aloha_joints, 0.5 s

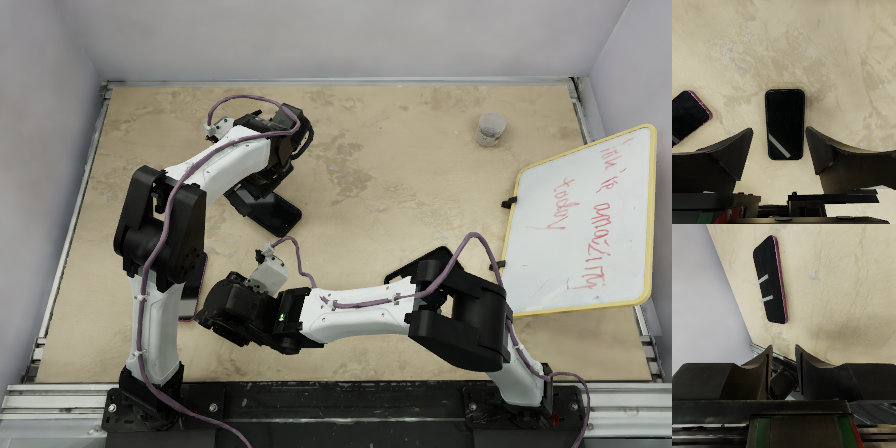R joints 77 120 80 -5 20 94, 141 231 70, 47 57 -68, -23 -67 -71, 34. L joints -28 121 95 -56 -35 -76, 406 176 64, 33 46 -83, 79 -62 -2, 87. Camera -157 11 957, 48 0 -88, 0 -100 0
[-0.487, 2.110, 1.650, -0.982, -0.604, -1.327, 0.99, 1.352, 2.093, 1.405, -0.095, 0.349, 1.637, 0.39]

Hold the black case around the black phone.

[-0.478, 2.150, 1.629, -0.902, -0.601, -1.313, 1.00, 1.352, 2.093, 1.405, -0.095, 0.349, 1.637, 0.39]
